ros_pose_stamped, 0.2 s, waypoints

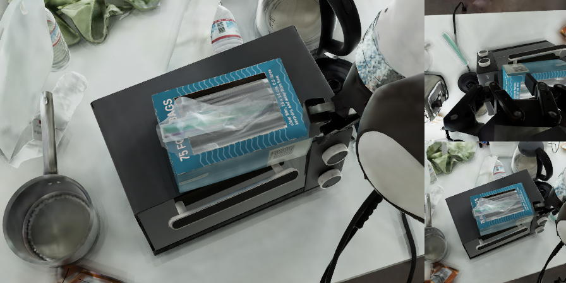R 451 156 354, 7 12 -99, 2 99 12, 51. Camera 224 365 996, 37 -8 -93, -26 -96 -2
pose: {position: {x: 0.4513, y: 0.1557, z: 0.3538}, orientation: {x: 0.011, y: 0.997, z: 0.062, w: 0.033}}
gripper: {position: 0.0505}

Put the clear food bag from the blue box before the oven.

pose: {position: {x: 0.4740, y: 0.1743, z: 0.3627}, orientation: {x: 0.011, y: 0.999, z: 0.038, w: 0.021}}
gripper: {position: 0.0502}
